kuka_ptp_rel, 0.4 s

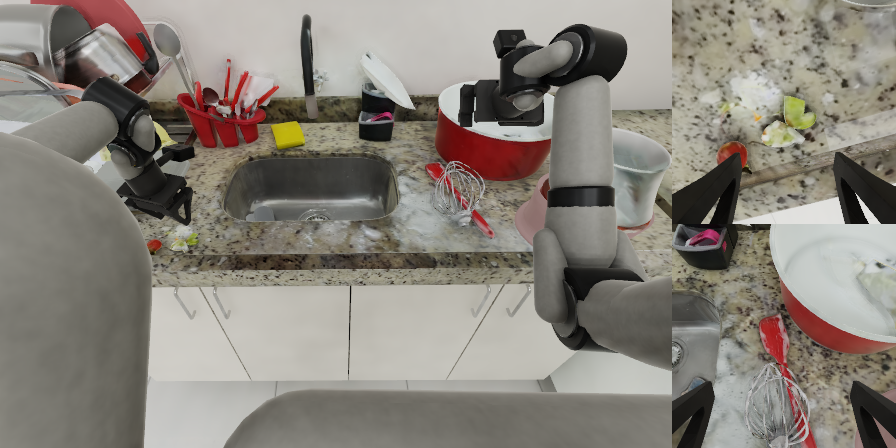R joints -23 2 7 -114 28 89 20, 643 -200 225, 72 1 -69, 1 -100 0, 86. L joints -43 55 -32 -84 33 77 -34, 522 398 80, 12 -3 -99, -28 -96 -1, 58. Torso joints 688. Base. Camera 65 59 532, 70 3 -72, 2 -100 -2

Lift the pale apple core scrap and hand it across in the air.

L: PTP_REL {A1 -1.40, A2 -0.35, A3 -2.97, A4 1.92, A5 -2.86, A6 -0.64, A7 -3.63}
L: GRIP(58.2)
